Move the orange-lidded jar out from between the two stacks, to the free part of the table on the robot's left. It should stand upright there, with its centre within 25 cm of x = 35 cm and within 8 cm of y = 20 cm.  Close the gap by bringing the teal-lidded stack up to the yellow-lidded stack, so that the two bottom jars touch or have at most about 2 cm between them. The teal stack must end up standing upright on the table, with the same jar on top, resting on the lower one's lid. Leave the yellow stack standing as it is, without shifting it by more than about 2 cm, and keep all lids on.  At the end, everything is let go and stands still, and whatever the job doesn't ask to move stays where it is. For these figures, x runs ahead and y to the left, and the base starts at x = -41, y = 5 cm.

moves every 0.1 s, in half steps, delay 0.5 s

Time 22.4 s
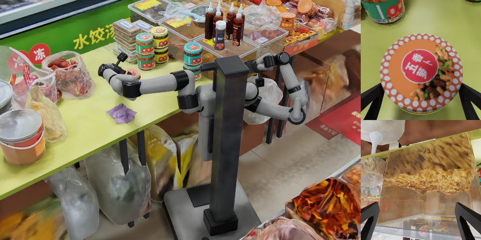C538 R595843790477565573405500470089e647863717 L433856792553561558574500432089e451802686

L521450473504516516500
L551458476508528530500
L577478482507538538500
L590490486508542542500
L590496486509540545500
L591494484509540545500
L591490484509542545500
L588492485509542545500
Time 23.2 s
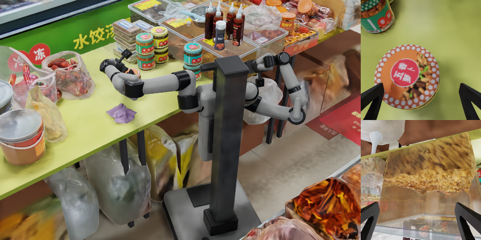C538 R595843790477565573405500470089e647863717 L442848787552568551559514421089e455798681

L590494486509542545500
L590494492509542545500
L590494499510542543500
L590498507510542543500
L594500514509542545500
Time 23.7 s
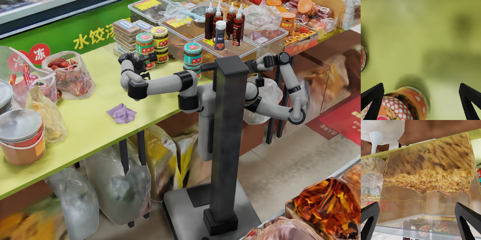C538 R595843790477565573405500470089e647863717 L465848783538583539517536408089e459795675

L596504521509542545500
L595508525507542544500
L599512533507544544500
L598512541508544542500e496498614
L600512543508544542500e513488621
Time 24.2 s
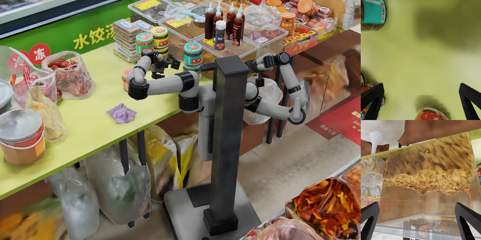C538 R595843790477565573405500470089e647863717 L487848783518592535468540414089e458795679

L592500554513544546500
L590504549511540539500
L579514535504534533500
L560510529504526526500e544476568
L551504524506522523500e548468548
